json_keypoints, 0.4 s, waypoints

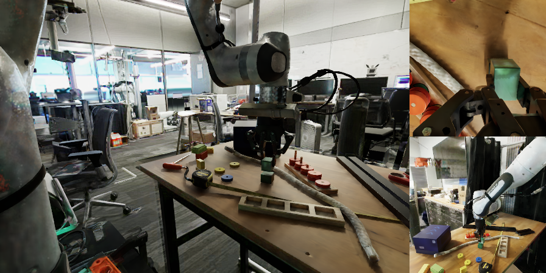R 577 37 64, -2 0 -100, -31 95 0, 25. Camera 46 -297 280, 64 74 -22, 75 -66 -3
{"arm": {"points": [579.6, 37.2, 184.2, 584.4, 15.6, 64.1, 570.4, 58.3, 64.3]}}

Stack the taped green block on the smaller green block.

{"arm": {"points": [580.9, 37.7, 175.0, 583.6, 28.0, 55.0, 577.3, 47.2, 55.0]}}
